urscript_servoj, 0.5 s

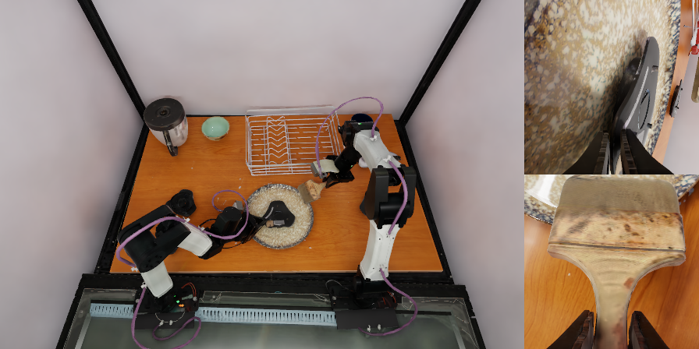R joints 0 117 97 -78 -22 -105, 360 -231 100, -14 37 -92, 96 27 -4, 18. L joints -48 100 24 45 9 -85, 246 1 28, 46 -73 -51, 28 -43 86, 6. Camera -155 -12 967, 54 1 -84, -1 -100 -2
servoj([0.0058, 2.0395, 1.6997, -1.3607, -0.3772, -1.8280]) # right
rq_move(202) # right
servoj([-0.8301, 1.7540, 0.4222, 0.7904, 0.1625, -1.4763]) # left
rq_move(237) # left

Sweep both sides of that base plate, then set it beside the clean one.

servoj([0.0060, 2.0282, 1.6981, -1.3599, -0.3799, -1.8297]) # right
rq_move(255) # right
rq_move(245) # left
